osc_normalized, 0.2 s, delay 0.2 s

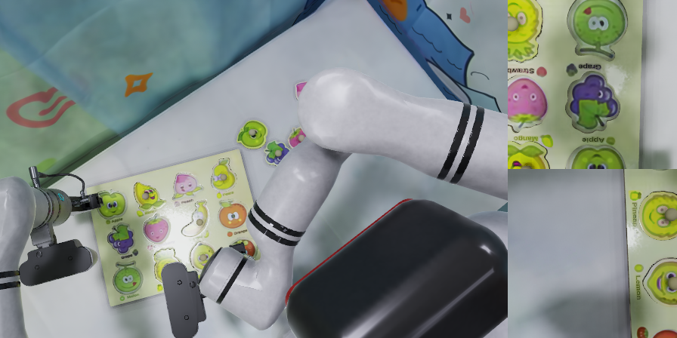R 147 82 50, 1 0 -100, 92 -39 1, 34. L 404 241 49, 9 -5 -99, 38 92 -1, 34. Camera 164 45 864, 14 -10 -99, -61 -80 0

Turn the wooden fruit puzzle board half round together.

[-0.003, -0.004, -0.007, 0.000, 0.000, 0.000, -0.05, 0.001, -0.005, -0.007, 0.000, 0.000, 0.000, -0.03]
